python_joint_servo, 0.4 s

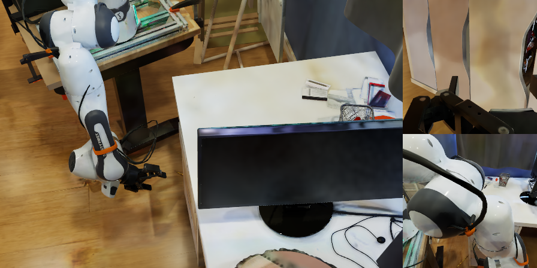R joints -36 83 7 -88 62 133 -74, 476 -92 -273, 24 73 -65, 20 61 76, 87. Camera 1294 -366 1205, -51 28 -81, 48 88 0
arm.servo_j([-0.627, 1.449, 0.129, -1.528, 1.077, 2.322, -1.287])
arm.gripper.move(0.087)

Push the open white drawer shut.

finish()
